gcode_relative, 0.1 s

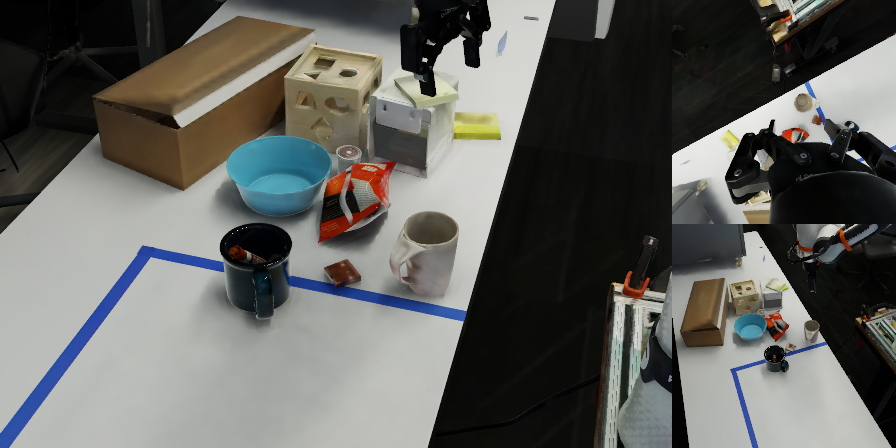R 337 -350 321, -16 -1 -99, 47 88 -9, 85. Camera 170 766 920, 23 -77 -60, -96 -28 0

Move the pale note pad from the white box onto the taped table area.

G91 G1 X1.8 Y-7.3 Z-3.8 A0.0 B-0.3 C-0.6 S85.2
